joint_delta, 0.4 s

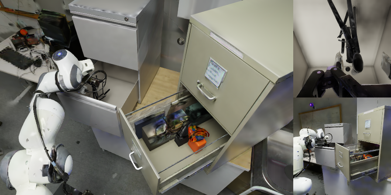R joints 25 16 3 -85 -11 120 26, 665 304 283, 38 3 -92, -9 100 -1, 60. Camera 107 -351 1113, 57 29 -77, 45 -89 0

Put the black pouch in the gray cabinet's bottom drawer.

R505451502534506427490501
